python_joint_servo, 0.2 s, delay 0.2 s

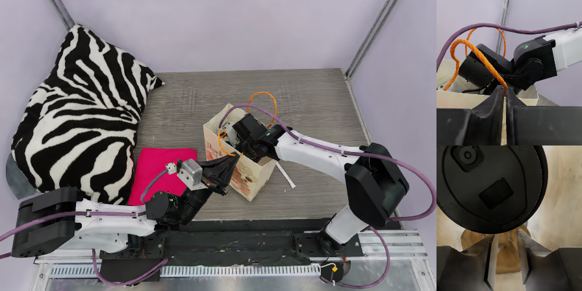R joints 43 95 63 -32 -2 -7, 261 -56 85, 30 34 -89, 77 -64 1, 24. L joints -76 71 21 79 -31 3, 169 -10 308, 68 -61 40, -72 -66 21, 3. Camera -110 15 856, 50 2 -87, -1 -100 -3
right.servo_j([0.747, 1.652, 1.104, -0.553, -0.036, -0.114])
right.gripper.move(0.024)
left.servo_j([-1.334, 1.245, 0.368, 1.380, -0.544, 0.053])
left.gripper.move(0.003)

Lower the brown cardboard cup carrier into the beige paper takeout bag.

right.servo_j([0.733, 1.650, 1.132, -0.557, -0.054, -0.120])
left.servo_j([-1.318, 1.265, 0.374, 1.357, -0.534, 0.035])
left.gripper.move(0.000)
